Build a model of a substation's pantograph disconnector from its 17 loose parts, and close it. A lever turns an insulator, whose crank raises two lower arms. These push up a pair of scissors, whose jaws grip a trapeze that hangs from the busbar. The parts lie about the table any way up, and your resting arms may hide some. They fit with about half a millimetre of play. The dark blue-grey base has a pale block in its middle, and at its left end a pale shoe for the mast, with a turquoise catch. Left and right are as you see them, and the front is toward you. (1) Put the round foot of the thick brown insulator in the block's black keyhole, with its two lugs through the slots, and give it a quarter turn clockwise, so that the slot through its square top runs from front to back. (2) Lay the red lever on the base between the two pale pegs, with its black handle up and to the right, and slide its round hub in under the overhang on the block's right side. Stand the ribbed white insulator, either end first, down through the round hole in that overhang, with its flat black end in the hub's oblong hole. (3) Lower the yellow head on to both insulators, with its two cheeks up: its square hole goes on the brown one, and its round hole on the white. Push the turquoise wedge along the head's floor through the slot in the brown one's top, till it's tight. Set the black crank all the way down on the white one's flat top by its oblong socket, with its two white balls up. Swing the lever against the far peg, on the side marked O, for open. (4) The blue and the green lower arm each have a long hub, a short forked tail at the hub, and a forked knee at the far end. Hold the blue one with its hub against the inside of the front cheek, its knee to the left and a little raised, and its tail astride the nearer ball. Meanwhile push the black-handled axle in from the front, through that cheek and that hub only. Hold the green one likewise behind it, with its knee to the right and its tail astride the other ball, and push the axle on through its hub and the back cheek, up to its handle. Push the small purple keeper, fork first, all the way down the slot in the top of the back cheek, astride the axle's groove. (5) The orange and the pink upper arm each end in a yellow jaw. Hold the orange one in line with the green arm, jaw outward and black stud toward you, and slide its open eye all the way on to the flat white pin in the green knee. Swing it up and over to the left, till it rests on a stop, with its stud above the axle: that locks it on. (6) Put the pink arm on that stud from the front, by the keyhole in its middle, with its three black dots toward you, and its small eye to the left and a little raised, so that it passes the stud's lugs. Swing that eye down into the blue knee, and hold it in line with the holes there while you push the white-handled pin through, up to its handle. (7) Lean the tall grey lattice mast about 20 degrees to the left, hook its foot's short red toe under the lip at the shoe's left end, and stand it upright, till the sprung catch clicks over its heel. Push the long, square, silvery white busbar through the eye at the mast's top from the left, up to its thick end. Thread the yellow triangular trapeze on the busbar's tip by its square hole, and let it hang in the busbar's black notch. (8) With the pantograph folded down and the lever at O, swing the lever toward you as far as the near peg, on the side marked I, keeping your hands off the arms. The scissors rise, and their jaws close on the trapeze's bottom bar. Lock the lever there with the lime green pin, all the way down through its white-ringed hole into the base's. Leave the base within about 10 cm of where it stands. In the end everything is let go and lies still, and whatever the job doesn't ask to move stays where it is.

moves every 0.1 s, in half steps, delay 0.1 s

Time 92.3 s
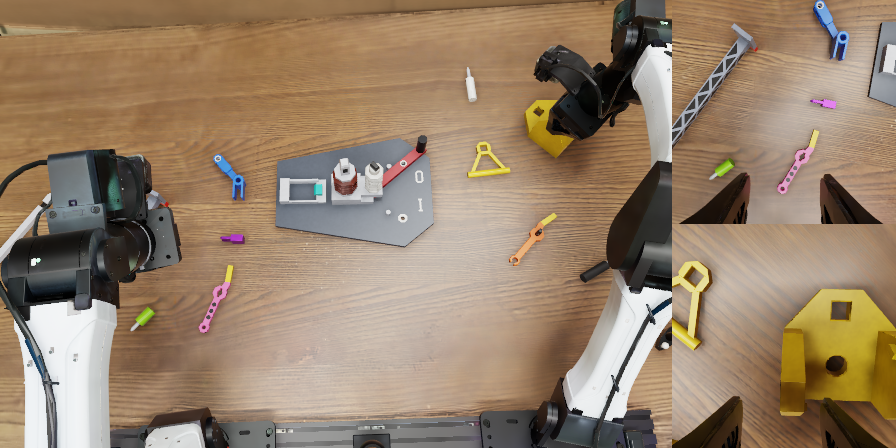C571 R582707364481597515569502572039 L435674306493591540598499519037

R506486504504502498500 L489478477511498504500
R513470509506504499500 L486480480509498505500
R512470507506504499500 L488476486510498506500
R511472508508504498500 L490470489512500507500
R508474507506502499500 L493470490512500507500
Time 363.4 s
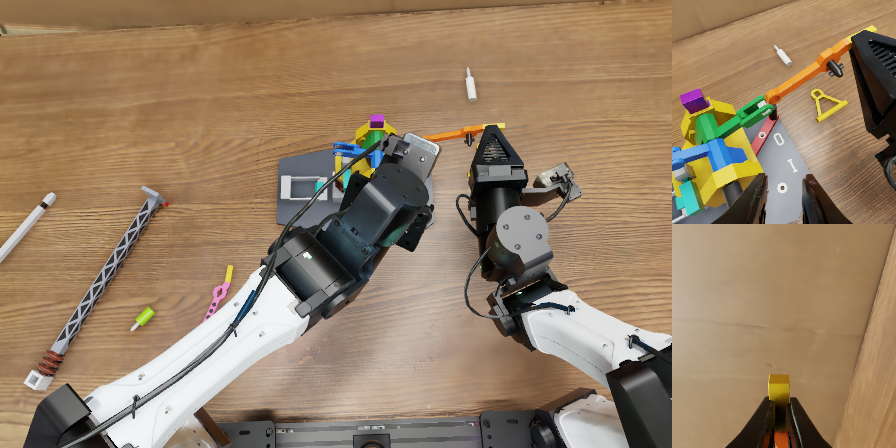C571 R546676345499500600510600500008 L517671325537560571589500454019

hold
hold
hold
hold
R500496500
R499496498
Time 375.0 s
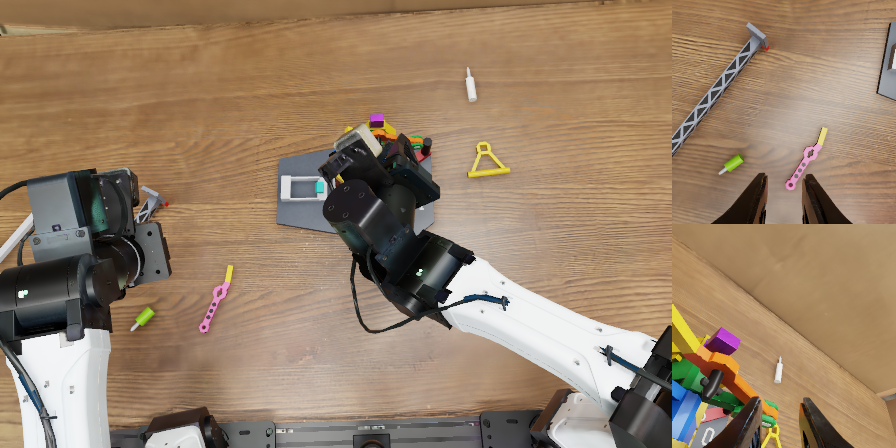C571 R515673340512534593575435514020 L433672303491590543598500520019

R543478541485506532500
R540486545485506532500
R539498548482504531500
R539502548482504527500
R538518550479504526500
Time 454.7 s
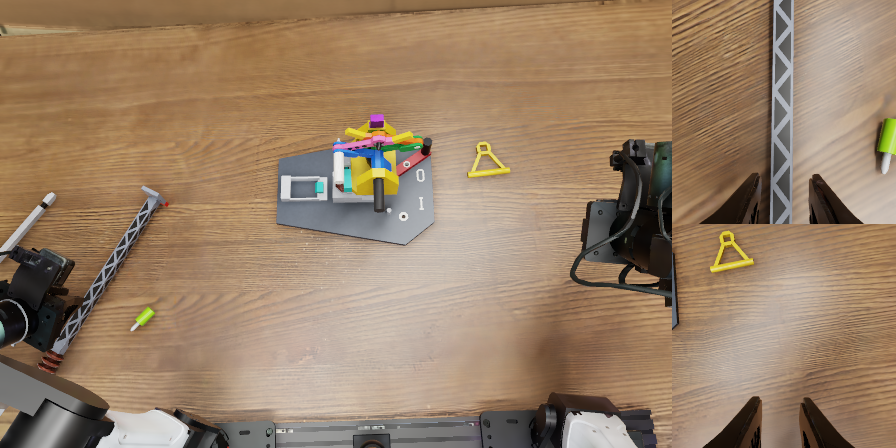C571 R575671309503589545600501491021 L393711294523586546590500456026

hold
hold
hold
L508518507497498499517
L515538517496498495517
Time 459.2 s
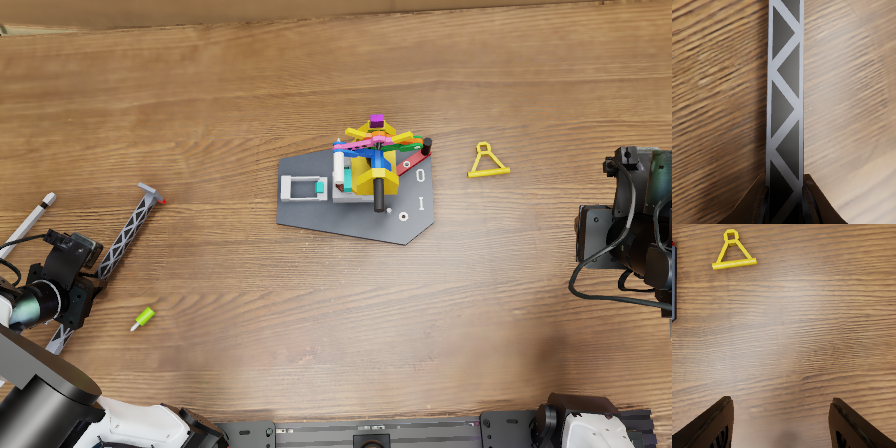C571 R574673308502588548600497500048 L398718303524587542590496456016

R475496485513478489500 L523418538495492504490
R473498491515478490500 L538428528492492502490
R473500491516478488500 L554430525489492501490
R482498491513486489500 L532438524495490504490
R482498491513486489500 L534446519494490505490
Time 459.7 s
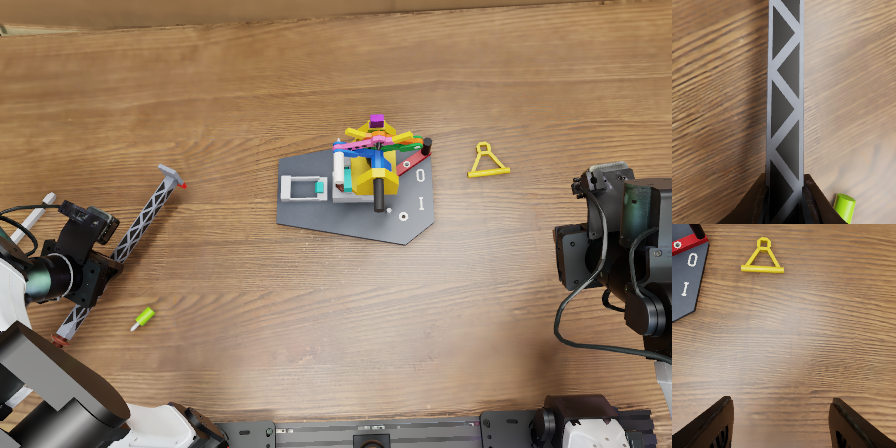C571 R568674306499583555599493514048 L409710306528589535589489456016

R479500494515484490500 L547452510491490504490
R472502494517482489500 L563452507488492503490
R479500493513486491500 L549456505493492504490
R477502494513486491500 L552464497490490503490
R474502497515484490500 L560470491488490503490
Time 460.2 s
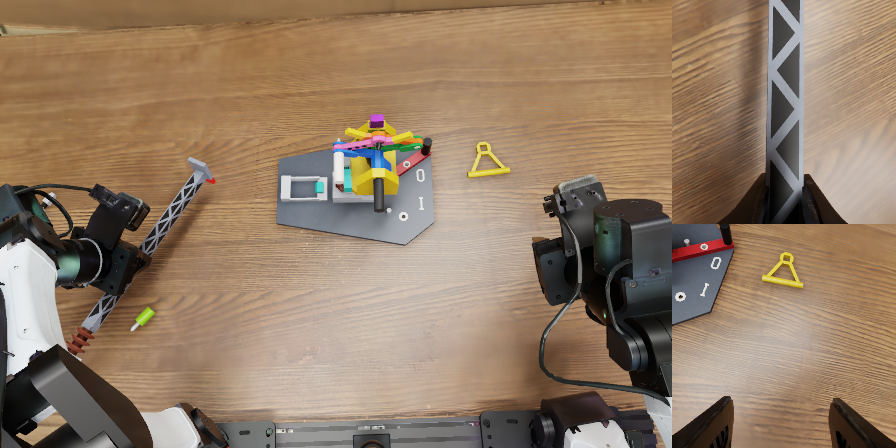C571 R562675305495578562596486525048 L421704307530591528589484458016

R469506495517480489500 L573470486487490504490
R480502496513488491500 L554476487490490503490
R478504495515488490500 L551480482489488505490
R472504498518484491500 L557482475487488506490
R466506494520482490500 L570478470487490506490
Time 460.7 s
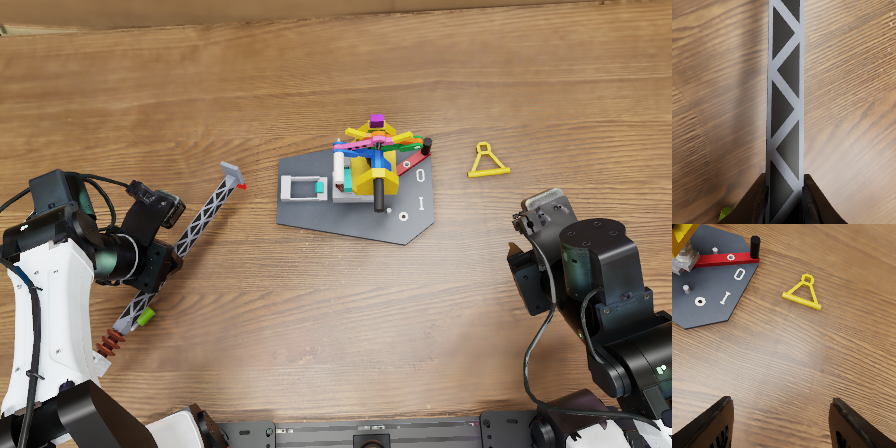C571 R555677305489573568591479537048 L435702304530593519589480459016

R480502496513488491500 L548480479492490506490
R479504497513488491500 L543484474491488509490
R473504500518486491500 L550486466490486512490
R465508497520482490500 L563484456488488512490
R481504498513490491500 L539486470494486510490
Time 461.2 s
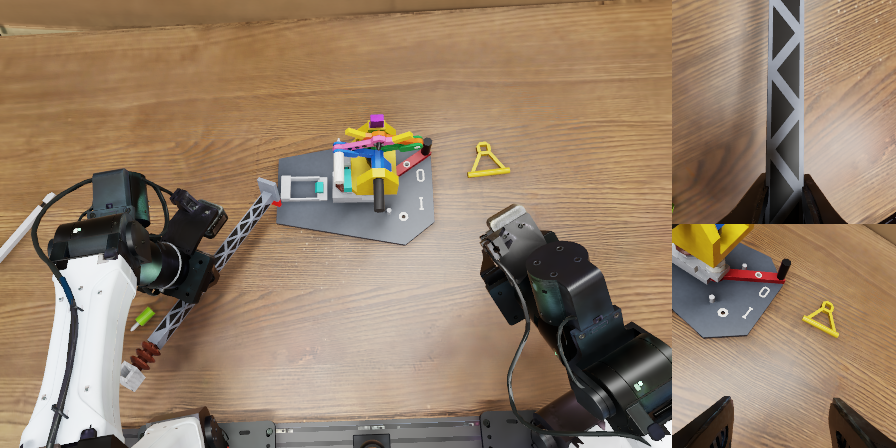C571 R545680305480565573583471548048 L451699297527596510589479460016

R475508499518484487500 L526490463493484512490
R460512500525476483500 L524496448490484516490
R449532492523468475500 L517494458492488515490
R450546489519468471500 L501492479497488513490
R471534492513480476500 L490494498502488508490
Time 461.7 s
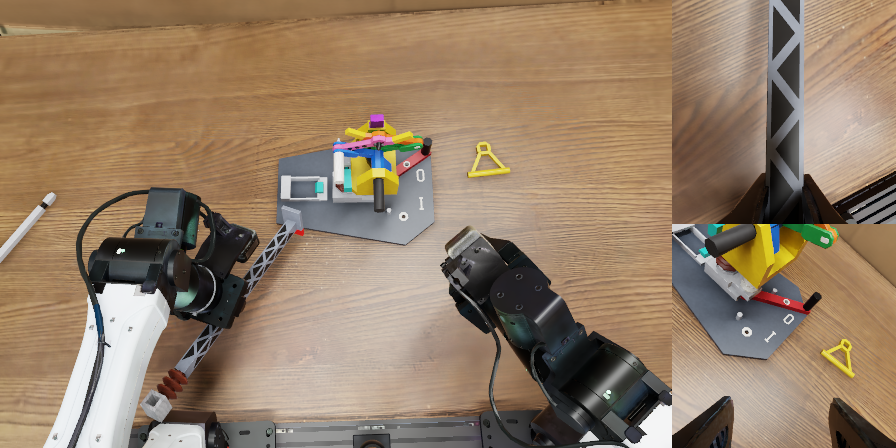C571 R535685304470557577569457559048 L458699289523597504591480464016

R469528495516478479500 L490492498502488508490
R453526499521474483500 L492492497503490505490
R439536494523464480500 L492492497503490505490
R437546489522462476500 L496494500502492504490
R437546489522460476500 L497496499
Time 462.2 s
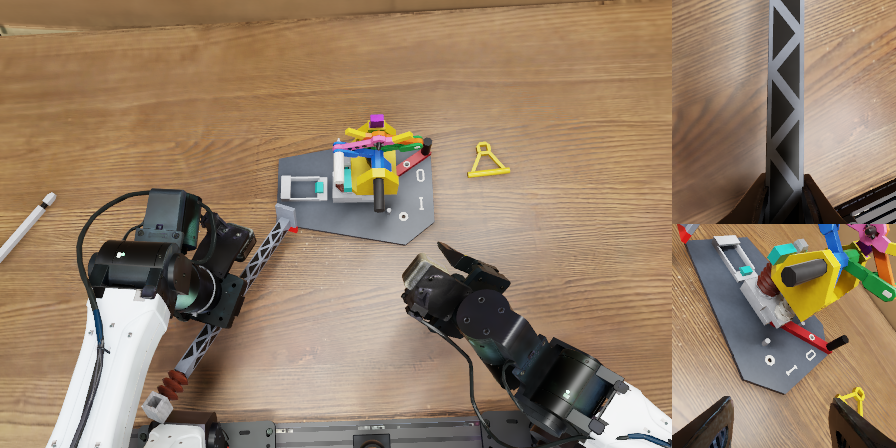C571 R524691303460550577554445564048 L457699290520598506593483466016

R435544490522460476500
R432546489522458476500
R429544486523456478500
R428544484522456480500
R428544484522456480500
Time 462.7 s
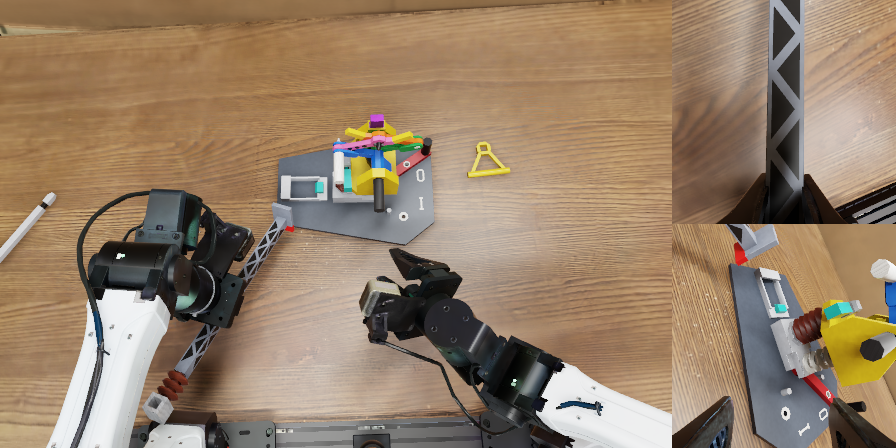C571 R509700304445541573529428563048 L456699290519598507593485468016

R423530493523458484500
R419518502527458487500
R415510504528458489500
R414500506530458492500
R434490506522468496500
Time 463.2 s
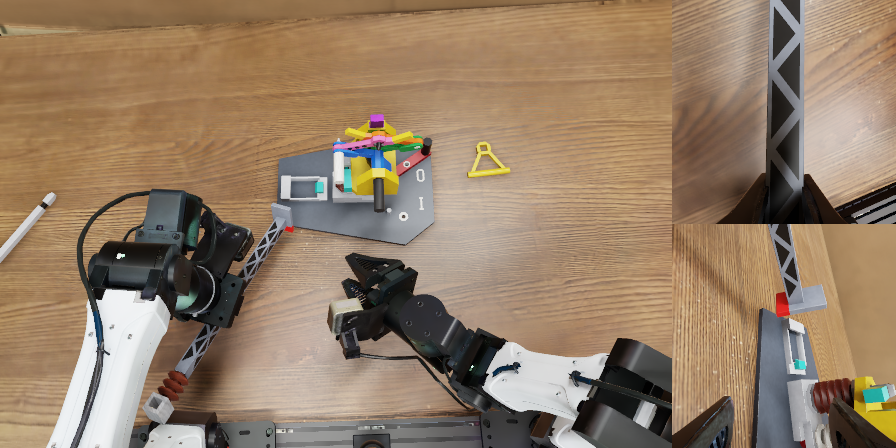C571 R494706304430534563509417554048 L456698289519598506594484468016

R445492511521472497500
R451492518519476497500
R454492520517478498500
R459490516513484500500 L501500502
R463484516511488504500
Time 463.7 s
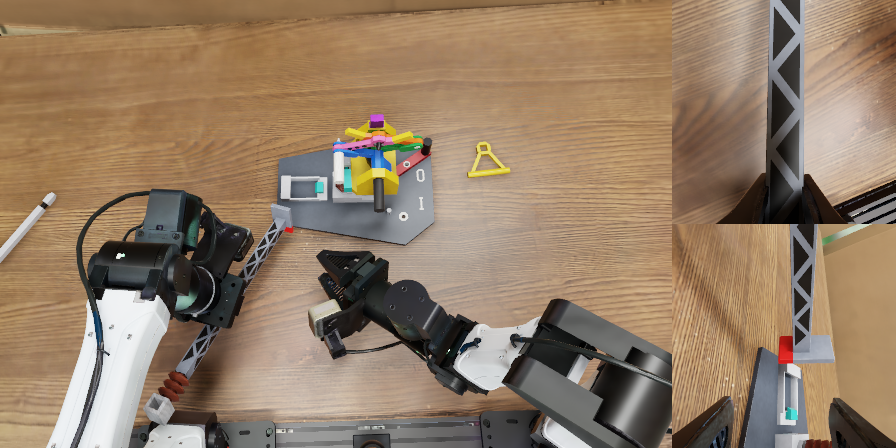C571 R486707306423531556498411546048 L456698289519598506594484469016

R466484517506492504500 L502502504
R469484515504494505500 L502502504
R472484516504496505500 L500502504
R475488517503496505500 L500502504
R473486518503496505500 L500504504
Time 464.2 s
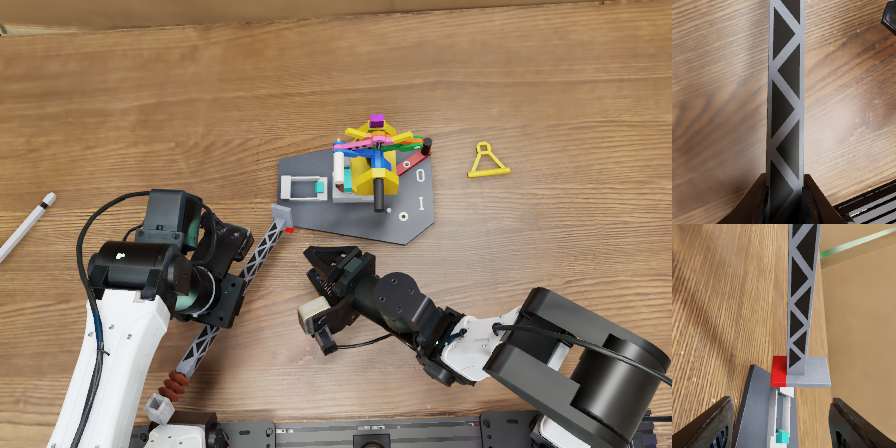C571 R482707308421529554497410544048 L456698289519598506594484469016

R478484515503498505500 L500504504
R484484512 L500504504
R487486511 L500504504
R489486510 L500504504
R489486510 L499504503
R487486511 L498504501
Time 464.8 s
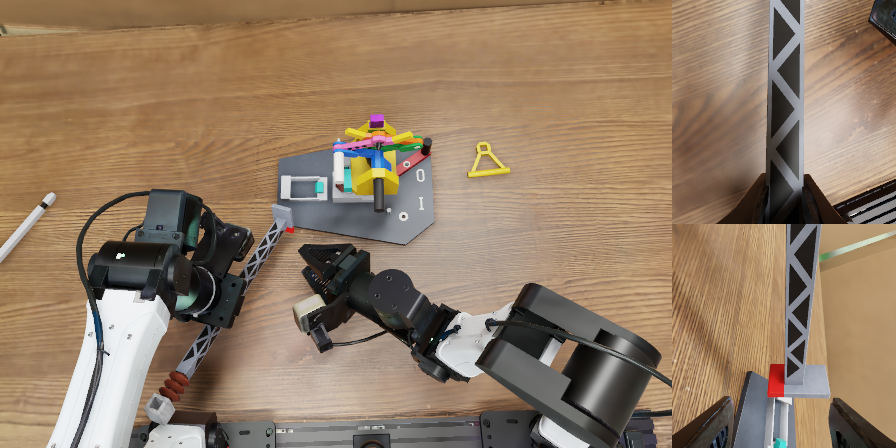C571 R480706308420528554497410543048 L457698289520598506594483469016

R491490509
R495494504
hold
hold
hold
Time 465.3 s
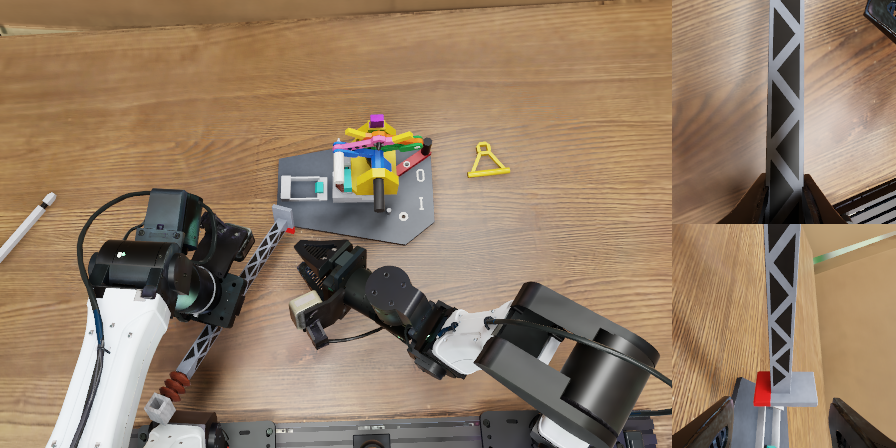C571 R479705309420526554499409542048 L457698289520598505594483469016

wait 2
R481508511497500499500
R467516519496500500500
R465516519494500501500
R471518514
R475512512
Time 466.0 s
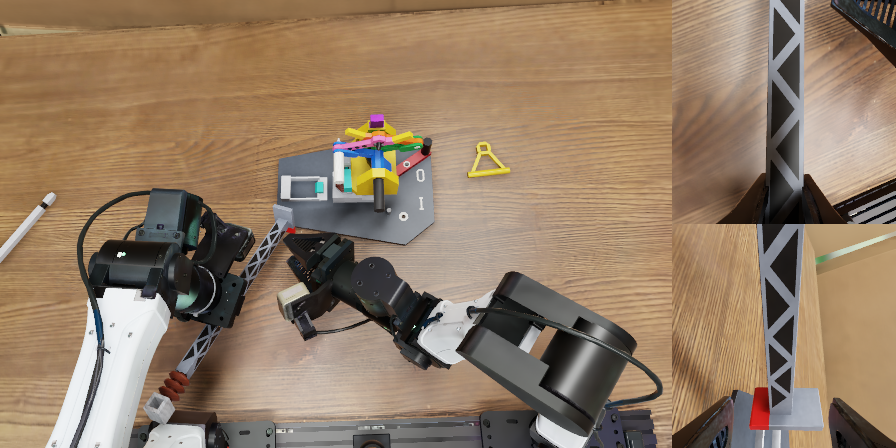C571 R474707313420527553498410543048 L457698289520598506593483469016

R476512510
R479512508
R486510503
R488508503
R487506504497500499500
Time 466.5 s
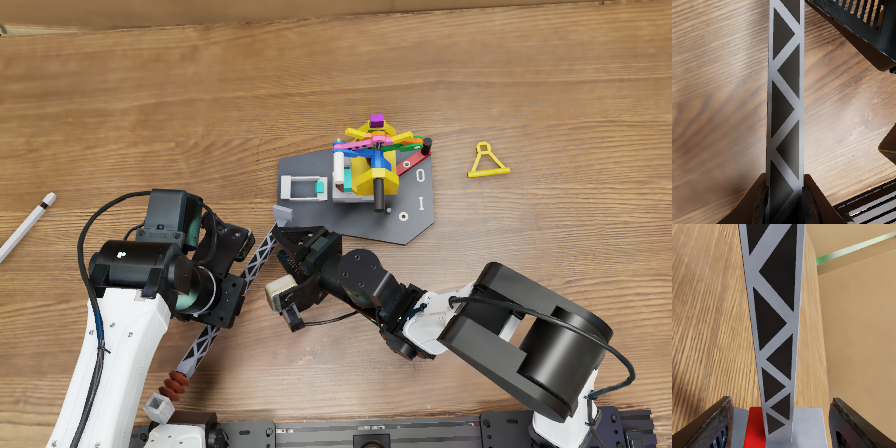C571 R470708315420527553498410544048 L457699289519598505593483469016

R486506507
R486506507500500500500
R491506504
R496508500
R499504498
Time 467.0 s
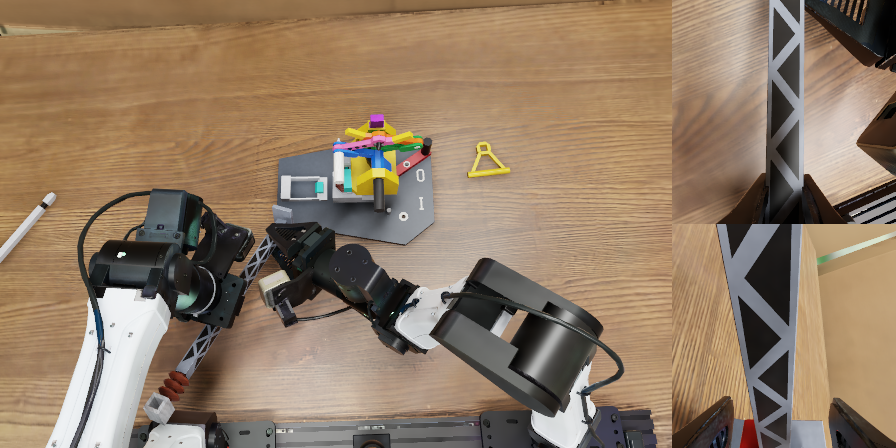C571 R468709317420527553498410544048 L456699289519598505593483469016

R499504498
hold
hold
hold
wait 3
R499500498500500500460
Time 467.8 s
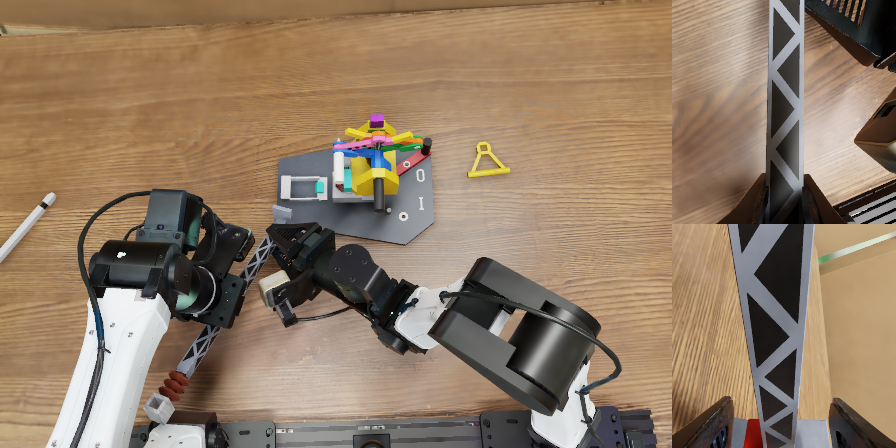C571 R468709317420528553498410544048 L456699289519598505593483469016

R499500498500500500460
R499500498500500500475
R500498500501500502484
R500498500500500500485
R500498500500500500484
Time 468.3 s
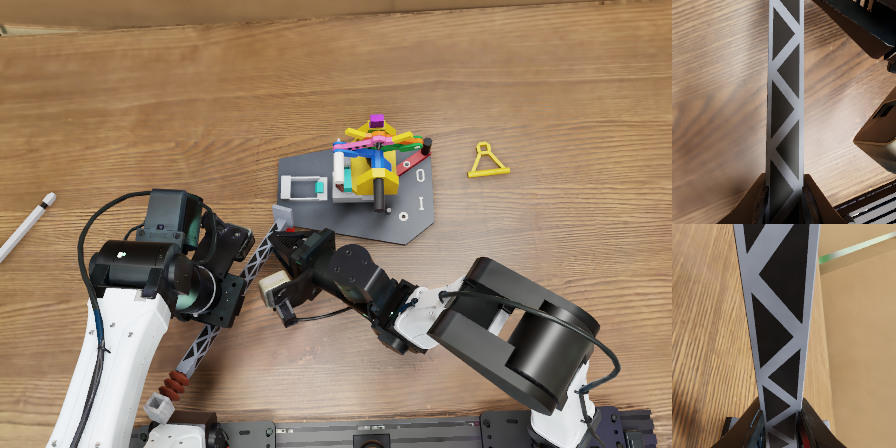C571 R468709317420528553498410544016 L456699289519598506593483469016

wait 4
L500500500500502500514
L500500500500502500510
R500498500 L495472512506502499508
R500496500 L489444523513500498500
R500496500 L491444527513500498500
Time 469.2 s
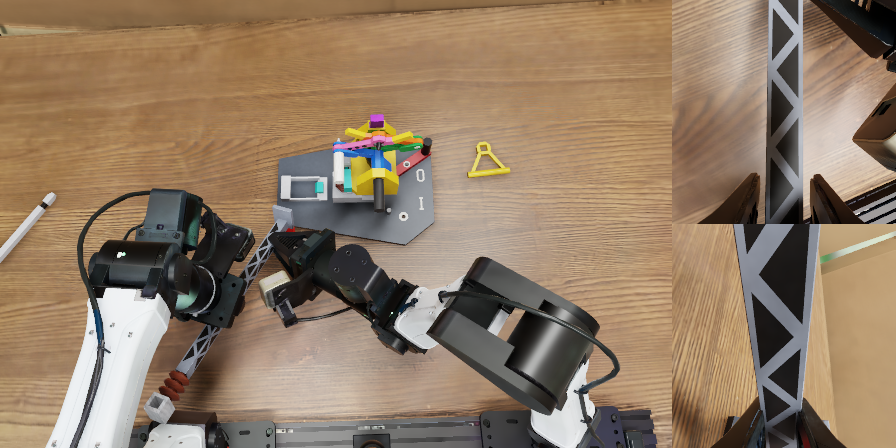C571 R468710317420528553498410544016 L456698289519598506593484468027

L489432523513498500500
L486422512509496500500
R500498500 L474408511513486503500
L464408513516478505500
L469430509514480506500
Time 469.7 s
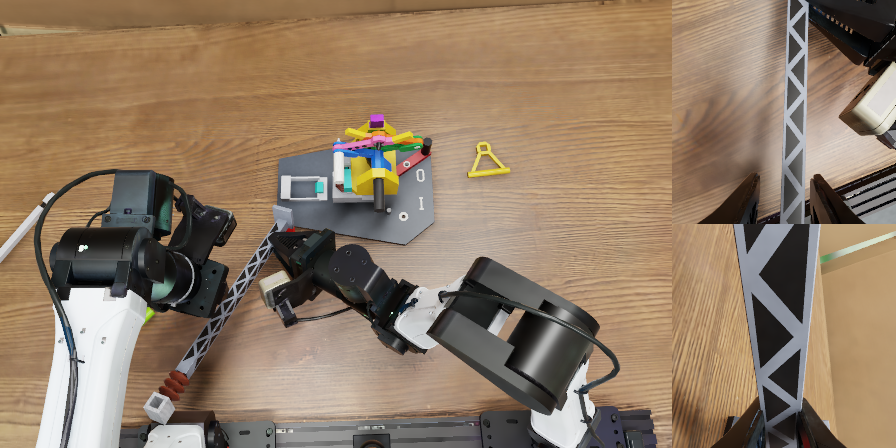C571 R468710317420528553498410544016 L453684291518598511595485471027

L463444516520474508500
L454452520520468510500
R501500502 L445458525522460509500
R503500505498504501490 L442464531525458510500
R492478520497510504490 L448474530523462511500
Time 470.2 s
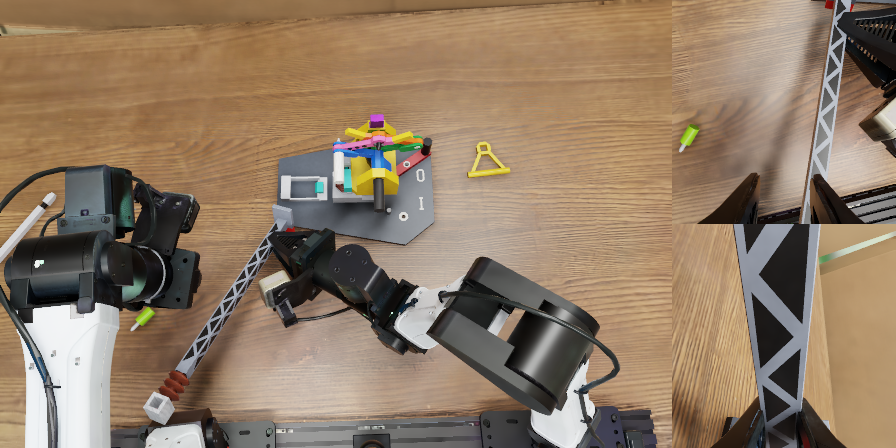C571 R468710317420528553498410544016 L445677294512597522599491487027

R482454536495516507490 L454484525519466511500
R473428549495522512490 L459492520515468508500
R464428567495526513490 L461494515512468507500
R458440578495530512490 L464494513512468507500
R456464584491532509490 L465492515515468508500
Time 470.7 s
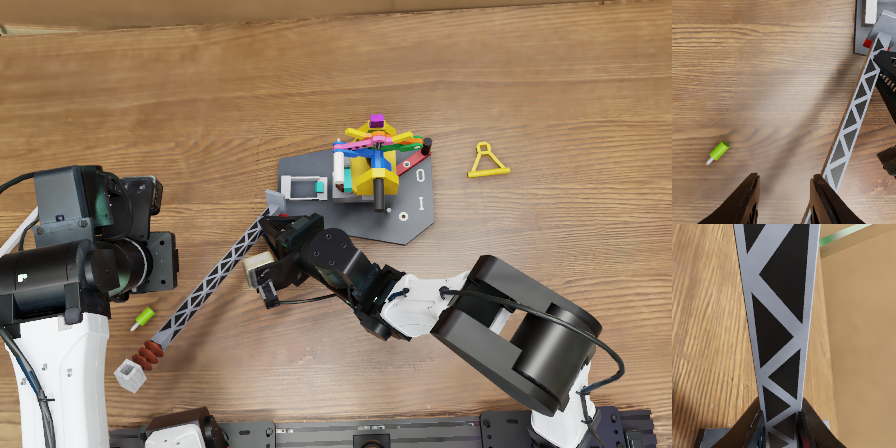C571 R462704326426531560502412548016 L437674301501593536600497506027

R456488584488534508490 L472490511514474506500
R460510582485536505490 L480488505512478505500
R462510581486536507490 L487486504510482506500
R463504583487540511490 L490490503509486505500
R461500584486544513490 L492492502506490504500
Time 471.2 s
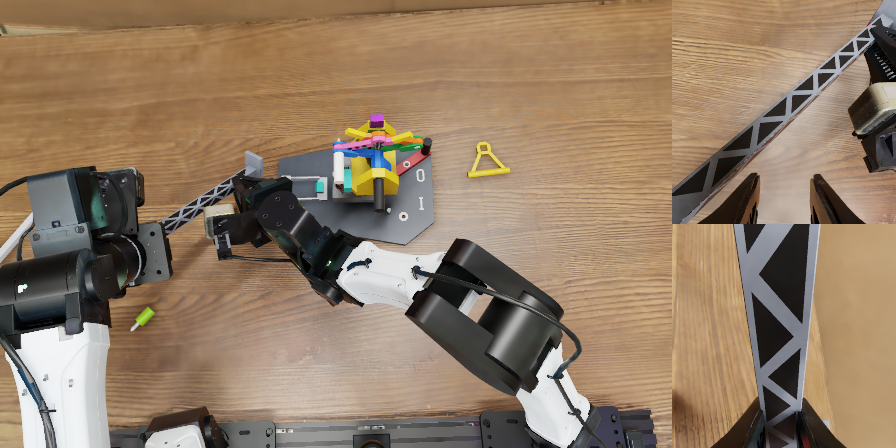C571 R453703340436534569512415552016 L434673303494590543599499516027

R476502561488536512490 L496496500504494503500
R487508551487538515490 L497496499
R490514547486542516490 L497496499
R493516546486546520490 L497496499
R502514537486548522490
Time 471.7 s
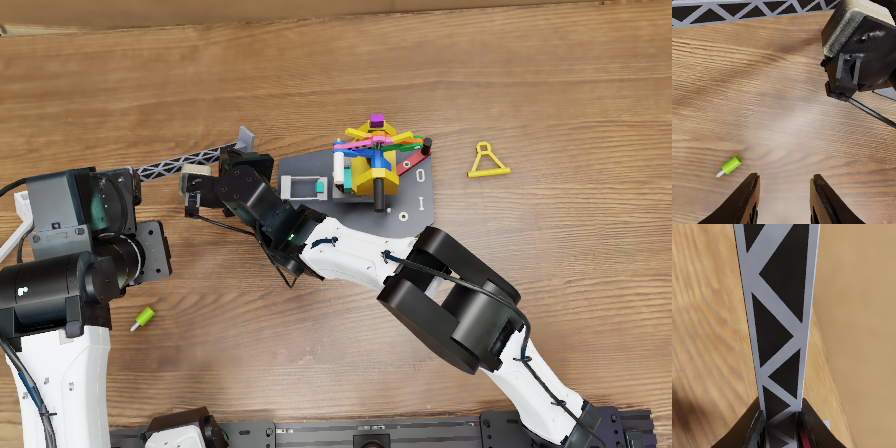C571 R448705353454537580530421554016 L433672303492590544598499518027

R514510529488548526490
R520506523492550529490
R529506515494550529490
R535510507494548529490
R545508496495548531490
